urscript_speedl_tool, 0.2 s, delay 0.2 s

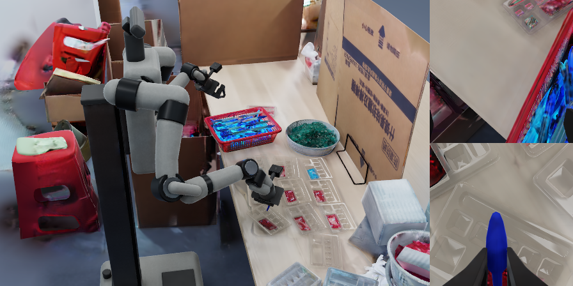R 202 1197 1367, 21 88 43, 90 0 -44, 13. L 5 1095 2016, 46 71 54, 76 1 -66, 89. Base. Camera 1283, 0 56 83, 100 0 0

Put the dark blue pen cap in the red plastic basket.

speedl(in_tool([0.000, 0.000, 0.000, 0.00, 0.00, 0.00]), a=5) # right
rq_move(231) # right
speedl(in_tool([0.000, 0.000, 0.000, 0.00, 0.00, 0.00]), a=5) # left
rq_move(3) # left
set_base([-0.050, 0.003, 0.00])
